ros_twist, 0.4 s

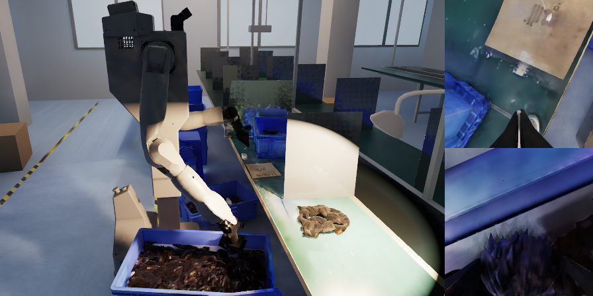R 320 -456 -266, 20 32 -93, 82 -57 -2, 74. L 474 9 98, 43 -35 -83, -86 -43 -27, 2. Base. Camera 83 -1785 751, 13 93 -34, 99 -13 0

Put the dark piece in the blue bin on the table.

right_twist: {linear: {x: -0.005, y: -0.024, z: 0.065}, angular: {x: -0.01, y: -0.01, z: 0.01}}
right_gripper: {position: 0.069}
left_twist: {linear: {x: 0.000, y: 0.000, z: 0.000}, angular: {x: 0.00, y: 0.00, z: 0.00}}
left_gripper: {position: 0.000}
cmd_vel: {linear: {x: 0.000, y: 0.000}, angular: {z: 0.000}}
